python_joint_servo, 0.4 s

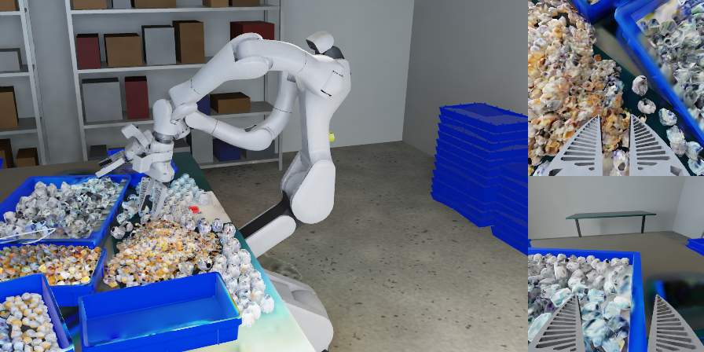R joints -68 1 0 -101 1 -54 0, 514 -217 118, 89 2 -46, 1 -100 -3, 119. L joints -36 33 142 -100 162 -7 44, 331 167 100, 24 -2 -97, 67 -72 18, 47. Base. Camera 269 1852 816, -17 -92 -34, -98 18 0
right.servo_j([-1.184, 0.017, 0.004, -1.760, 0.015, -0.950, 0.002])
right.gripper.move(0.119)
left.servo_j([-0.628, 0.577, 2.487, -1.743, 2.835, -0.122, 0.771])
left.gripper.move(0.047)
base.move(0.000, 0.000, 0.000)

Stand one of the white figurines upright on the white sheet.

left.gripper.move(0.048)
base.move(0.020, -0.002, -0.006)
